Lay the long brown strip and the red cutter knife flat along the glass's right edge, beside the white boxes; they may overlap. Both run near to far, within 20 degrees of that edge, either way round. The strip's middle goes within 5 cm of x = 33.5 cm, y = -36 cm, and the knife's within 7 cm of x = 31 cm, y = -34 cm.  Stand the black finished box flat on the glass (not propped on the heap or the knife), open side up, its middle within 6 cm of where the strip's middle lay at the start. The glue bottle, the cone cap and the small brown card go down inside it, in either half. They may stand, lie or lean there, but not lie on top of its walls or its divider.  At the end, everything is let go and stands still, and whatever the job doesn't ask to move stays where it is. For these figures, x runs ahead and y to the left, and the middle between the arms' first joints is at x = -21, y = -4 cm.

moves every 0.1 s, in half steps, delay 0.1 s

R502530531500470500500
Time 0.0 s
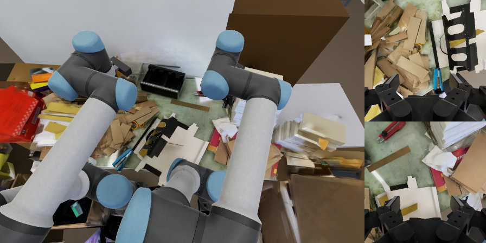C562 R537665364501600501577499436085 L438665361502600499577498436085

R504562559500438500500
R504594590498406501494
R504604596498400501494
R503610601498394501492
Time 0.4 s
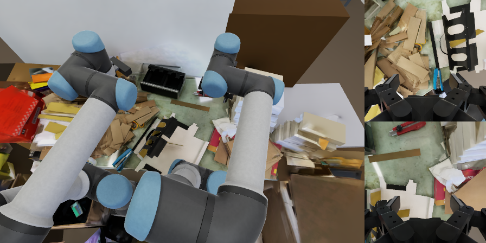C562 R538676375501600501596499471082 L438665361502600499577498436085

R502610599498394501500
R500610599498392501494
R501610601498394501500
R503610601498394501493
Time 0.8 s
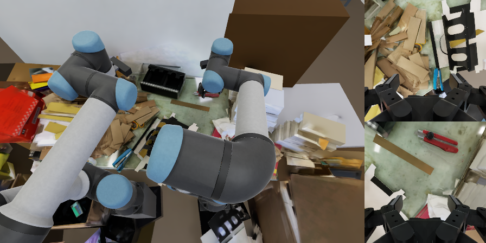C562 R539695394501600501593499537074 L438665361502600499577498436085

R503608601498394501500
R503608601498394501494
R501608601498394501500
R501604595498400499495
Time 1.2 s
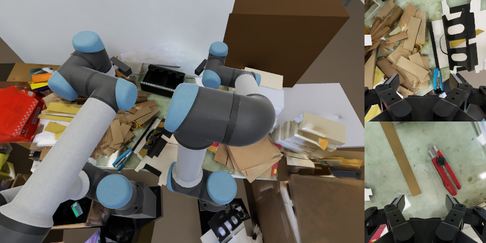C562 R540714413500600501550499587068 L438665361502600499577498436085

R502598591498404499500
R500560554498442501500
R498528521498474501500
R497502497
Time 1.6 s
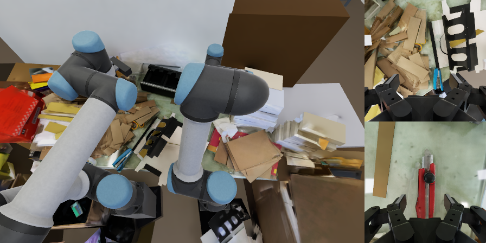C562 R541729427500600500502500600064 L438665361502600499577498436085

hold
hold
R497502497
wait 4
R502520499
R505536503
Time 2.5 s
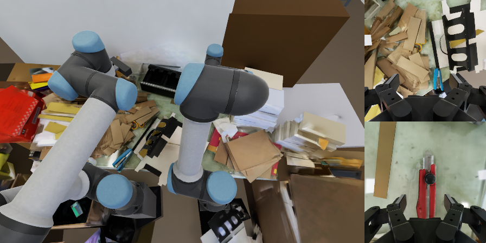C562 R540729427500600499502501600064 L438665361502600499577498436085

R505546503
R503540503
R502528499
R502518499
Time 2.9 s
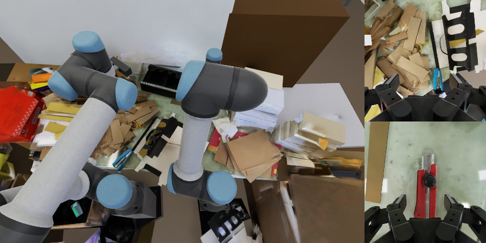C562 R541736427500600499502501600064 L438665361502600499577498436085

R502508499
R502506501
hold
hold
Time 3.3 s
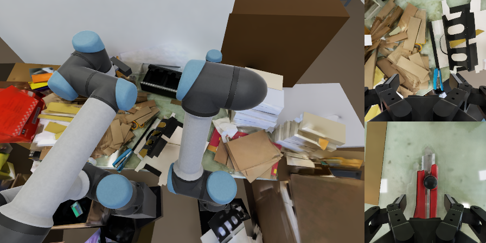C562 R541738427500600499502501600064 L438665361502600499577498436085

hold
hold
R502500501502500499460
R502500499502500499460
R502500499500500500460
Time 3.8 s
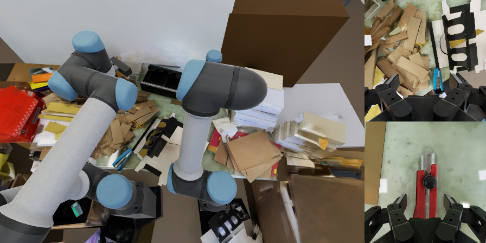C562 R541738427500600500502500600047 L438665361502600499577498436085

R500498500500500500460
R500492500500500500462
R501494502500500500462
R500494500500500500462
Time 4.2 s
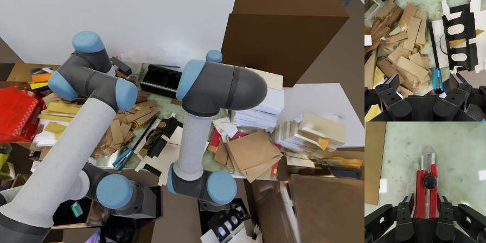C562 R541738427500600499502501600038 L438665361502600499577498436085

hold
hold
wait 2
R505482496500528500490
R513466494500556500490
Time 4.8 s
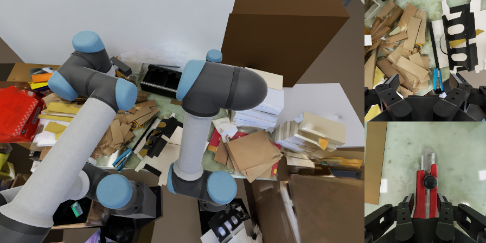C562 R541737427500600499503501600038 L438665361502600499577498436085

R520460490500590500490
R522468490502600499490
R523480487502610499490
R523488487500610500490
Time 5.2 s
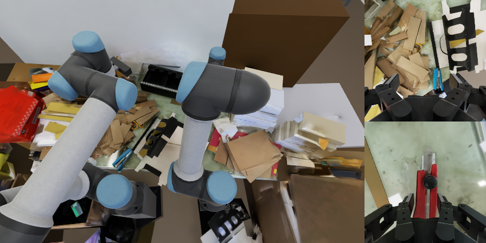C562 R544731425500600500553500585038 L438665361502600499577498436085

R525498487500610500490
R523504487500608500490
R523510485500610500490
R523512487500610500490
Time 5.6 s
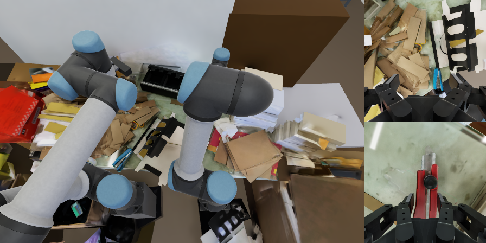C562 R549731423500600499595500531038 L438665361502600499577498436085

R516518491500570500490
R507524496502530499490
R499524498
R499518498
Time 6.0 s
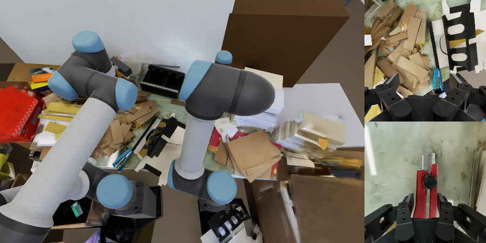C562 R551734422500600500600500492038 L438665361502600499577498436085

R499510498498500501518
R499506498498500501518
R499504498498500501518
R500504500500500500511
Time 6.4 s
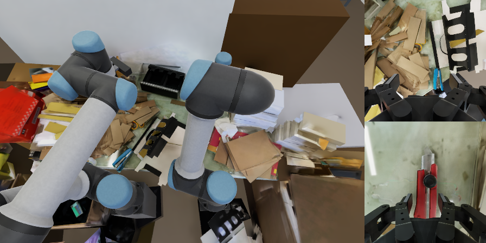C562 R551736422500600500600500491050 L438665361502600499577498436085

hold
hold
hold
hold
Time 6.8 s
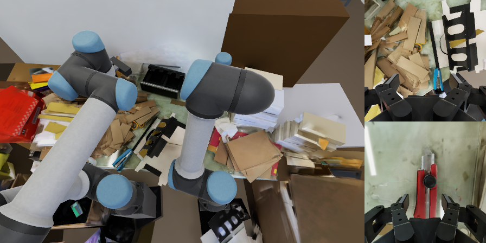C562 R551736422500600500600500491056 L438665361502600499577498436085

hold
R504474491496486501500
R508448483492472500500
R523452465481432497500
R534478451476404494500
R541498439470382490494
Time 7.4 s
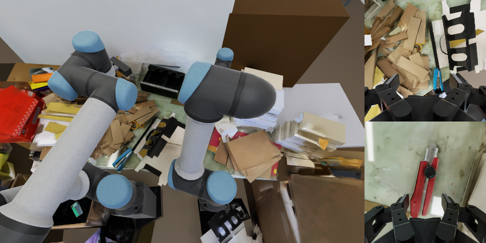C562 R553730417502600492598500518056 L438665361502600499577498436085

R541498439473384485494
R541496439475384478492
R540496441480384474500
R538496442486382471500
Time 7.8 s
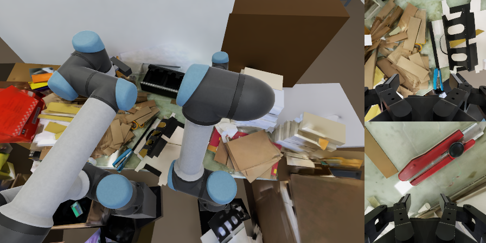C562 R561731406522596483561500580048 L438665361502600499577498436085

R538498442491382467500
R523496465496426478500
R508496485499470490500
R497494505
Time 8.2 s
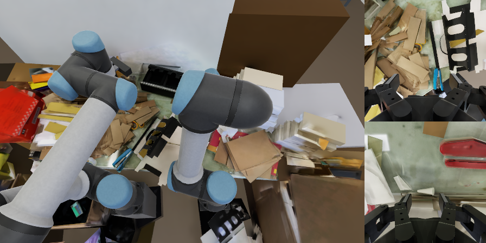C562 R567731397544590497505501600047 L438665361502600499577498436085

R496496501
R499496502
R499496502
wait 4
R510512497
R517524493500502500500
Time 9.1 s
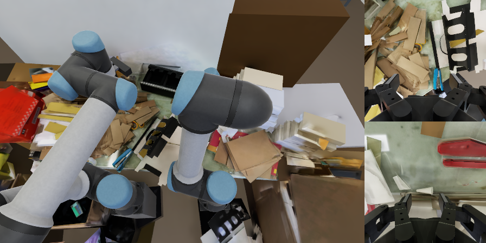C562 R567731397544590498505500600047 L438665361502600499577498436085

R519532493
R515528494
R512522497
R507516496
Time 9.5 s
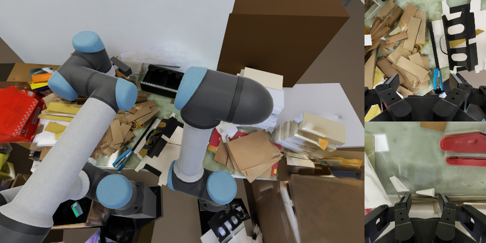C562 R570735397544590498506500600047 L438665361502600499577498436085

R503510497
R503508497
R503506497
R501506498
R501506498
R501506498
R501504498
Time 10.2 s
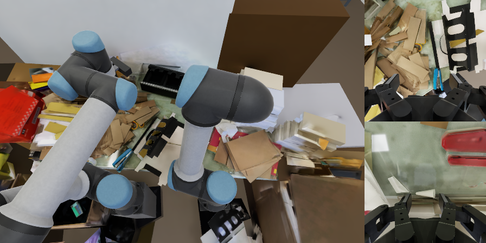C562 R570736397544590498506500600047 L438665361502600499577498436085

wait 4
R500502500
R500506500
R500504500
hold
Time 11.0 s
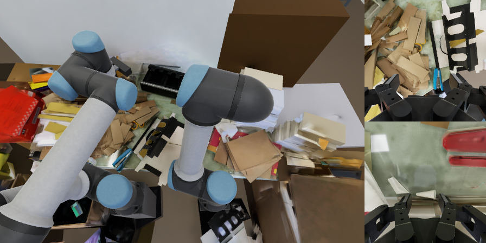C562 R571737397544590498506500600047 L438665361502600499577498436085

R499502498498502501460
R499502498500502500460
R499502498500502500460
R499502496500500500468
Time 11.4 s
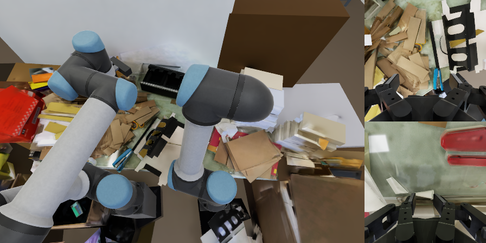C562 R571737397544590498507499600030 L438665361502600499577498436085

R495502495498500501472
R500500500500500500480
R500500500500500500483
R499500498500500500487
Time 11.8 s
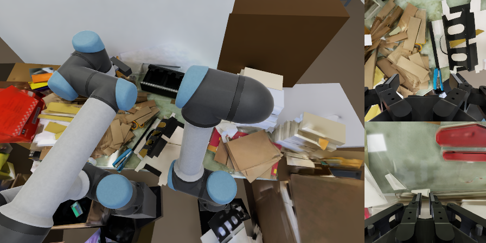C562 R571735398545589499507498600012 L438665361502600499577498436085

R496490499500500500490
R498498499498500501494
R497496497498500501493
hold
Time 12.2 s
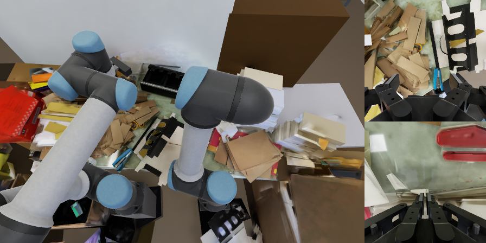C562 R571734398545589499507498600004 L438665361502600499577498436085

hold
hold
hold
hold
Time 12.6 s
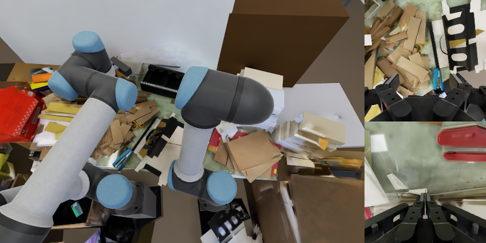C562 R571734397545589499507498600001 L438665361502600499577498436085

hold
hold
hold
R493490498500498506521
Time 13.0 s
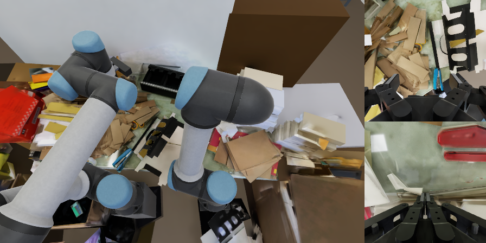C562 R571734397545589499507498600001 L438665361502600499577498436085

R486480494500498515521
R481482482501494533540
R482492472500492546529
R490500478499494534522
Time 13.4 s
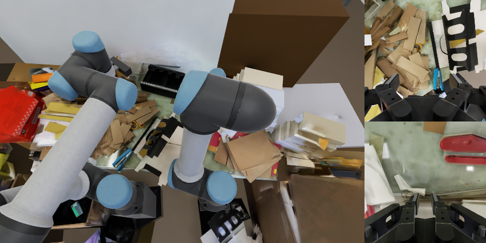C562 R568731395533594500504499600027 L438665361502600499577498436085

R497500490500498515513
hold
hold
hold
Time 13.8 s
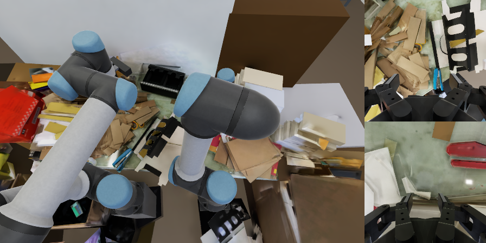C562 R567731393523597500503499600044 L438665361502600499577498436085

hold
R503512497
R505524496
R505530496
R505526496
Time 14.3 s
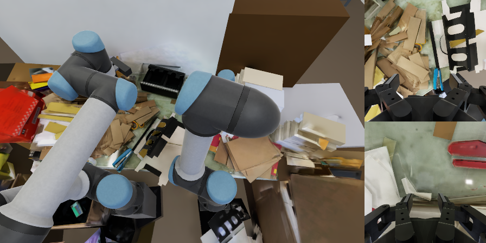C562 R568734393523597500503499600044 L438665361502600499577498436085

R503518497
R503514497
R502510499
R500508500
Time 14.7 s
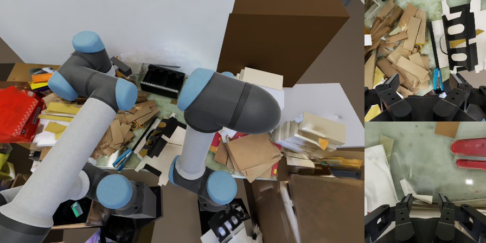C562 R568736393523597500503499600044 L438665361502600499577498436085

R500506500
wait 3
R500504500
R500504500
hold
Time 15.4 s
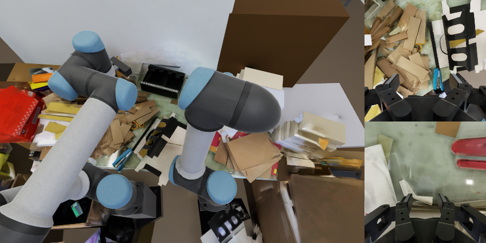C562 R568737393523597500503499600044 L438665361502600499577498436085

hold
R499502498498500501460
R499502498498502501460
R500500500500502500460
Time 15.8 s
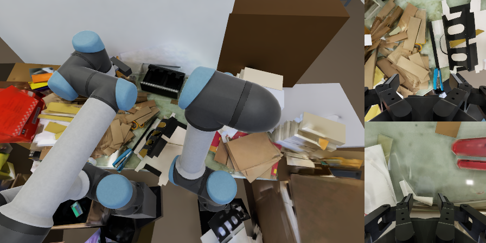C562 R568737393522597500503500600037 L438665361502600499577498436085

R498494499500500500467
R500500500500500500467
R499496498500500500467
hold
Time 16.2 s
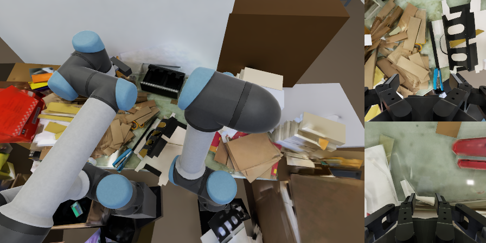C562 R568737393522597499503500600033 L438665361502600499577498436085

hold
hold
R485466504500496500490 L473524476500490500500
R469434508500492500490 L446548453500482500500
R427424530499472504490 L418574427500472500493
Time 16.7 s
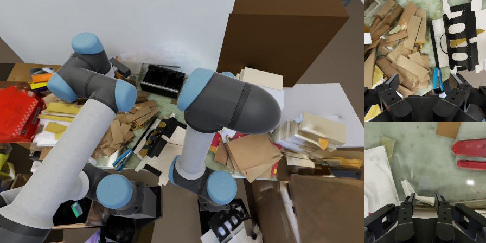C562 R567734393522597499502500600033 L436667359502600499579498438085

R397438549500456506490 L410580421501470502493
R372452564499442511490 L404586416501466502489
R373456566498442509490 L405584418501468502495
R371458567496440509490 L405584418500468500492
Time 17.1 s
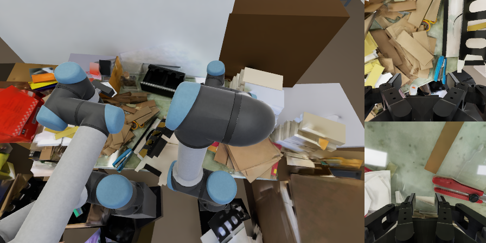C562 R549723401517598504476500597033 L420682345501600499589499455076

R370460565496440509490 L404584416501468502500
R369466565494440510490 L404586416501466502492
R369472565494440510490 L404584416501468502495
R367482566494438508490 L408580422500470500492
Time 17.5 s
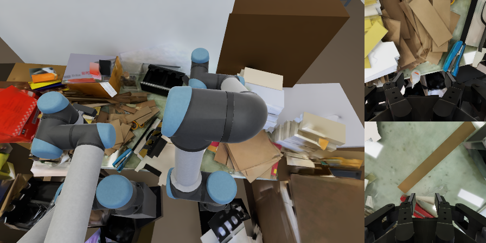C562 R526717413509599506442500581033 L403698330500600500596500474068

R366488564491438507490 L413576424500472500500
R364496564491438505490 L448548454500482500500
R366500564491438505490 L480520479500492500500
R375502559491442505490
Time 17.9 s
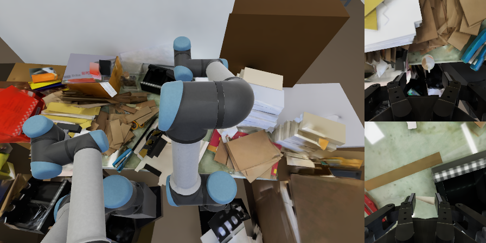C562 R502714425503600504415501553033 L390709318500600500599500488062

R386502554491448505490
R430502532494470502490
R468502513498486501490
hold
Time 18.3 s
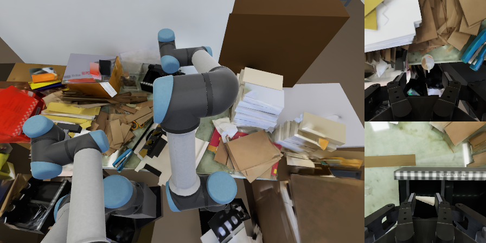C562 R485715433500600500404500528033 L390709318500600500599500488062

hold
hold
R498524501
R501548502500502500490
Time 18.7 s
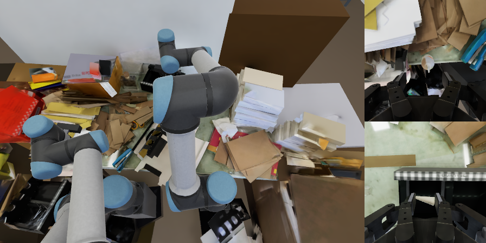C562 R485715433500600500404500527033 L390709318500600500599500488062

R501570502
R500574500
R500568500
R502558499
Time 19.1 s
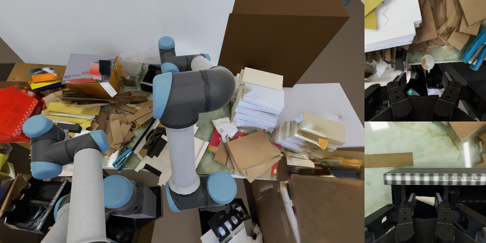C562 R485726433500600500404500528033 L390709318500600500599500488062

R502538499
R501526498
R501512498500500500514
R501506498500500500509
